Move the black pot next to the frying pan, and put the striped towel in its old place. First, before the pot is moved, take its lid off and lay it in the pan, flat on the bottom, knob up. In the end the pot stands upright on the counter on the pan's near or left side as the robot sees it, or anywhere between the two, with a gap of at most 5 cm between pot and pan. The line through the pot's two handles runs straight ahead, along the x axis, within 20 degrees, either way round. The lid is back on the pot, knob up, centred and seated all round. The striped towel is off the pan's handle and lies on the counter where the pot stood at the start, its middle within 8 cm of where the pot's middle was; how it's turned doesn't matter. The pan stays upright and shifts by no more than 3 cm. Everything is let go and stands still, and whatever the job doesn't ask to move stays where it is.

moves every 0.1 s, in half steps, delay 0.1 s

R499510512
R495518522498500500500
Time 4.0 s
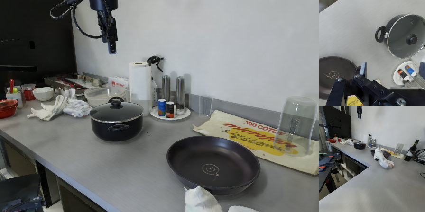C522 R462524424497596529463472588088e365457336

R491540553494500498500
R488560579490500498500
R485582609486502497500
R486596625484502497500
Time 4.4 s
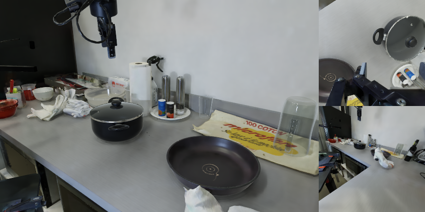C522 R459529431496596526461474589088e368457339

R489602635482502497494
R491602641482502497494
R497594640484504497493
R501590638486504499500
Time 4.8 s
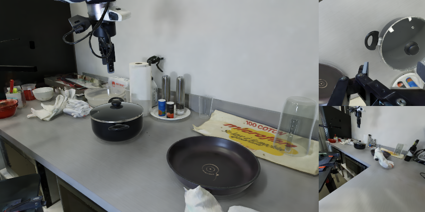C522 R454546449498599517460484590082e378458348

R502582632486504499500
R504576626488504499500
R506568620488504499500
R506564614490504498500
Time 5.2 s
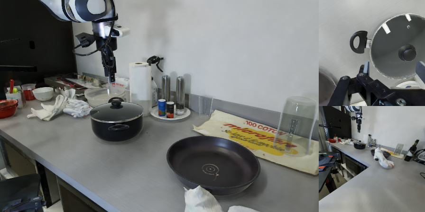C522 R451559465499600509460491591080e390462361

R505556602490504498500
R504550592490504498500
R504542578492504498500
R505534570492504500500
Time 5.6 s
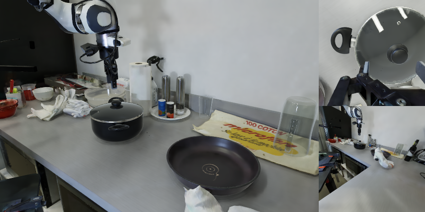C522 R450569479499600505460496591080e399469372

R507526556492504500495
R508520548492504498495
R510512538494504498500
R509508530494504498500
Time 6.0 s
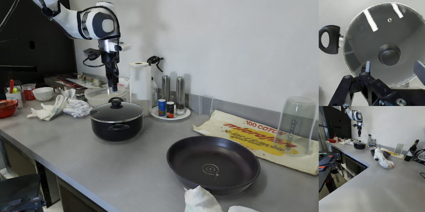C522 R449575486499600502460498591075e403474379

R509500520494504498500
R511496511496504498500
R510494508496504498500
R510492504496504498500
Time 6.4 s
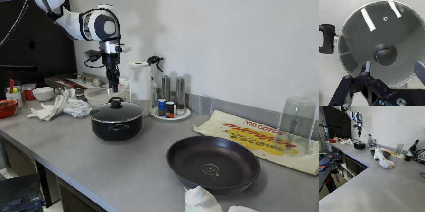C522 R449576489499600501459498591075e404477381

R510492504496504498500
R510492504496504496500
R508494504
R504498504
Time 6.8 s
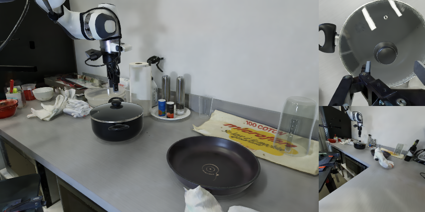C522 R449575489499600500460500592075e405477382

R502500502
hold
hold
hold
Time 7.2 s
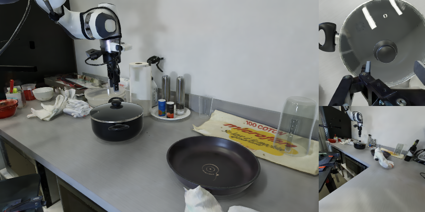C522 R450575490500600499461501592075e405478383

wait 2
R500512498
R500526498
R502554498502500500495
R504578498502500500495
R504586500504500500494
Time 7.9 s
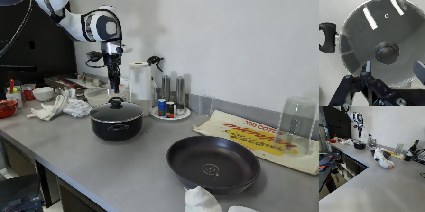C522 R450579489500600498461501592072e405479383

R504582498
R502562500
R500542500
R498520500
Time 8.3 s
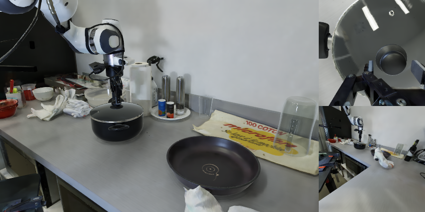C522 R451590489499600498461501592067e408482386

R496508500
R496502498
hold
hold
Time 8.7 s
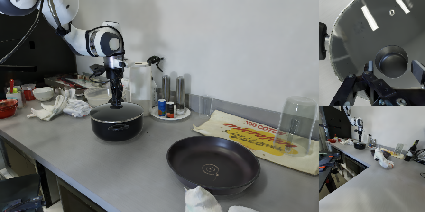C522 R451592489499600499461501592067e408483387

R498502494
R498500492500500498460
R498496492500500498460
R500492494500500500460
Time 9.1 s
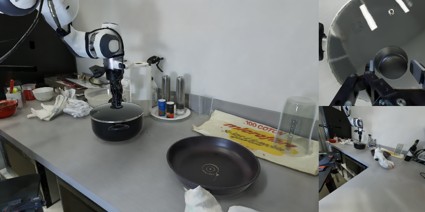C522 R451593490500600500461500592059e408483386

R500492496500500500460
R500494496500500500460
R500494498500500500460
R500494498500500500460
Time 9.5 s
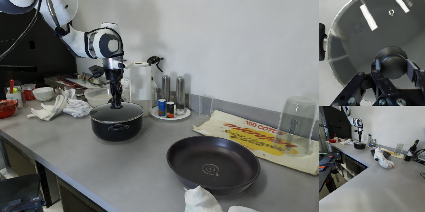C522 R451593489500600500461500592046e408482386

R500494498
R500494500
R500494500
R500496500
R500496500
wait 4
R498488502
R498476502
R502448500
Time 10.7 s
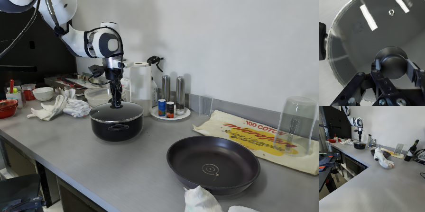C522 R451592489500600500461500592046e407482385

R504424498
R533418474500496502490
R564420453500492504490
R602448423500486504490
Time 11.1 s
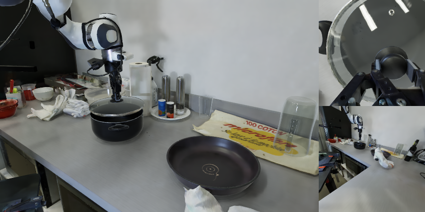C522 R453583486502600499462501592046e406479382

R629476404500482506490
R639498393502480506490
R637510389502478506490
R631510391502476506490
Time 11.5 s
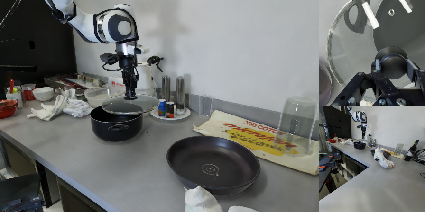C522 R472577472502600498456502590046e409476376

R627506396504476504490
R627504402504476504490
R629504404506476504490
R634502407506476504490
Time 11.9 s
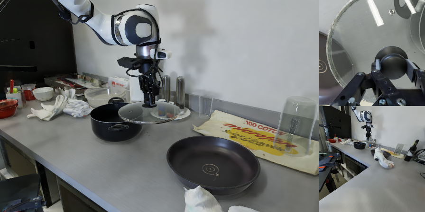C522 R492578453501600497449503586046e414476370

R640502411506478502490
R646506415506478502490
R648512419506476504490
R650518419506476506490
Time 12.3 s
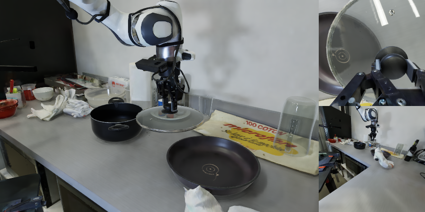C522 R512577435502600497442503581046e419477365

R654524418506476506490
R647548425506476506490
R639570433506476506490
R610598457504482506490
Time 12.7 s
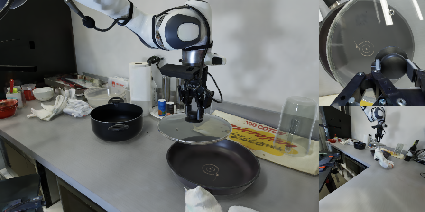C522 R531579418502600498434503575046e428484362

R585616476504488504490
R558622497504492504490
R545620510506492502490
R537608516506492498490
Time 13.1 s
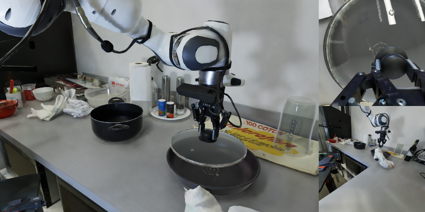C522 R540594411499600497432501573046e437494362

R533598514506494498490
R531586513506494498490
R530576509504494496490
R530566509504494496490
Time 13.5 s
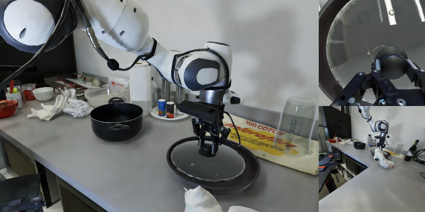C522 R541607412498600498431500573046e440500363

R528558509504494496490
R526546509504494496490
R526538509502494496490
R526528509502494496490
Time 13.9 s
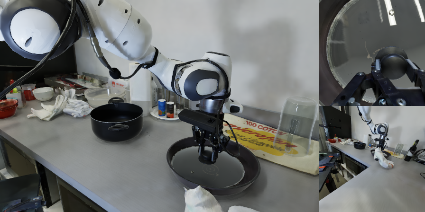C522 R541613412498600499431500573046e442503363

R524522509502494496490
R524520509502494496490
R524520509502494496490
R524520509502494498490
R524520509502494498490
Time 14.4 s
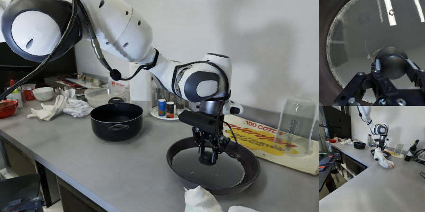C522 R541614412498600499431500573046e442504363

R522520507502494498490
R516514505
R510506504
R506498502
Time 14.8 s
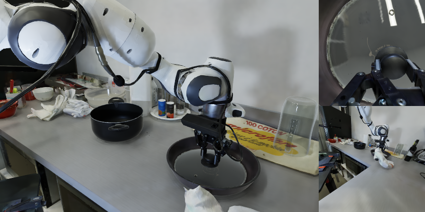C522 R544616413499600500429499571046e443507364

R500496500
R496498500
R494498498
R496498498
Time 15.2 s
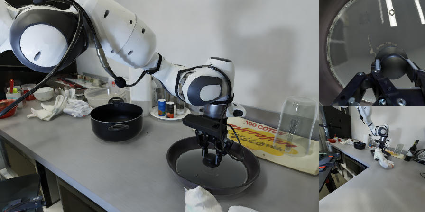C522 R545616413500600500429500571046e444508364

R496498496500502500520
R496498496500502500520
R496498496500502500520
R494500496500502500513
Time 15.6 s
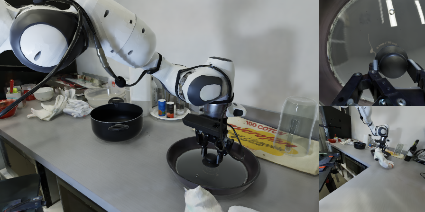C522 R545616414500600500429500571058e444508364

R492504496
R490506496
R490508496
R490506496
